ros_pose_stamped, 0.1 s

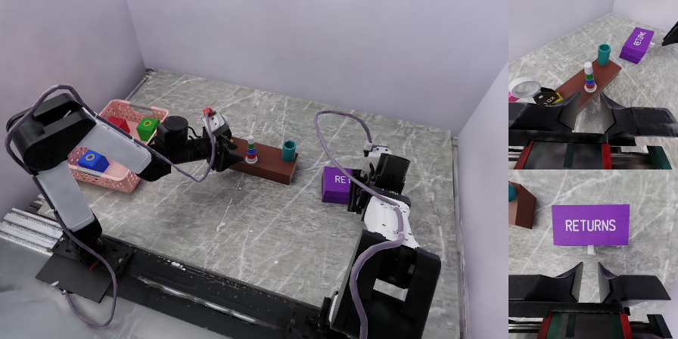R 317 -299 81, 68 16 -71, 22 -98 -1, 31. L 355 48 104, 67 -71 -21, -73 -69 -2, 43. Camera -211 -204 799, 59 21 -78, 33 -95 -1
right_pose: {position: {x: 0.3171, y: -0.2991, z: 0.0806}, orientation: {x: -0.920, y: -0.101, z: -0.376, w: 0.045}}
right_gripper: {position: 0.0307}
left_pose: {position: {x: 0.3554, y: 0.0485, z: 0.1040}, orientation: {x: 0.711, y: -0.314, z: 0.581, w: 0.242}}
left_gripper: {position: 0.0433}

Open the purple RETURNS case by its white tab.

right_pose: {position: {x: 0.3330, y: -0.2956, z: 0.0709}, orientation: {x: -0.916, y: -0.101, z: -0.385, w: 0.043}}
right_gripper: {position: 0.0303}
left_gripper: {position: 0.0441}
